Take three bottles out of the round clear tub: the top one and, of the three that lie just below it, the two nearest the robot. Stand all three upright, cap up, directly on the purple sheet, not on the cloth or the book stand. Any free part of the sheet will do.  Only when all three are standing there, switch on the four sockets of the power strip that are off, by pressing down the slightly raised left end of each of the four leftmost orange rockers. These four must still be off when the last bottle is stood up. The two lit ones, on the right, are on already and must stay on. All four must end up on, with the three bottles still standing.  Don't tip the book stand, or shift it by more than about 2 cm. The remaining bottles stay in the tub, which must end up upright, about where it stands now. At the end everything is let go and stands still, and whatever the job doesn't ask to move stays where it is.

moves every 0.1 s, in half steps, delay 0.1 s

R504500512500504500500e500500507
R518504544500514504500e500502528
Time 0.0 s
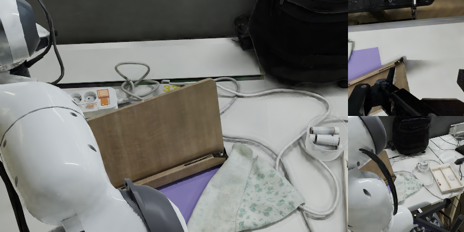C556 R429735395504596474400505504087e479661306

R543508591499528506500e502508559
R578516650498548511500e506516599
R622528701496564514500e517528639
R670546737495580516500e531544670
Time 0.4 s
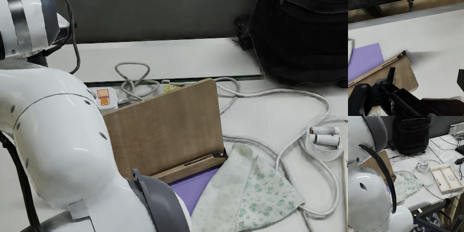C556 R437737407498597475402502518087e480662312

R629540682496562511500e527538638
R667556689495570513500e547554647
R715572694498582511500e572574653
R667552649498564508500e558560617
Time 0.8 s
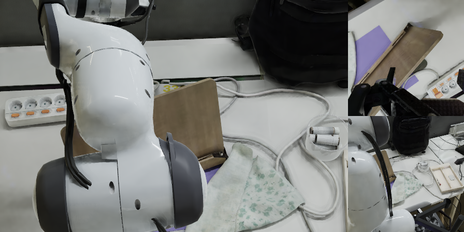C556 R464745436484596478414498551087e486667332

R734574650498574508500e584582625
R793600641499586506500e609604626
R730578607498568503500e588586595
R782604585498576503500e610608592
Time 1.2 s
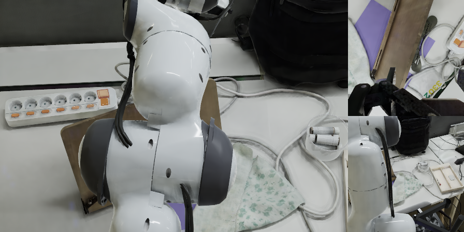C556 R502757456475596486439496579087e497677347

R682570558499552502500e576582564
R736592541498564499500e596602558
R782612515498572496500e615622550
R725588509499558497500e592600537
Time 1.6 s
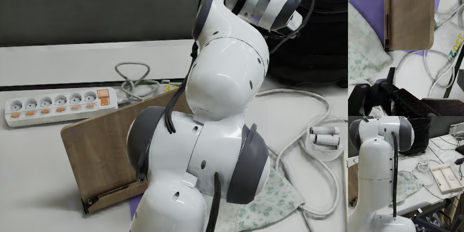C556 R540771462472596493467497594087e512689357

R748606483498560499500e605616528
R739610466498560496500e602622517
R733610453497560493500e598622507
R698598450497550493500e586612500
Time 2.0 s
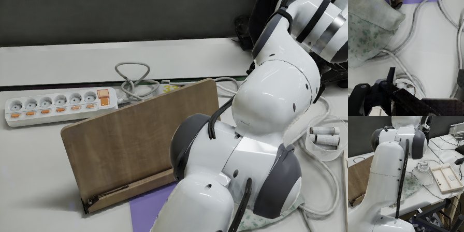C556 R579788456474596500497499600087e527703359

R637570466498536496500e561588499
R571536491499522497500e533560503
R525508513501512498500
R502494520501508498500
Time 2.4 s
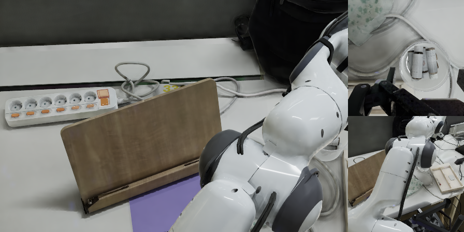C556 R601800448475597503514501599087e537714358

R497490517
R498494511
R500498504
hold
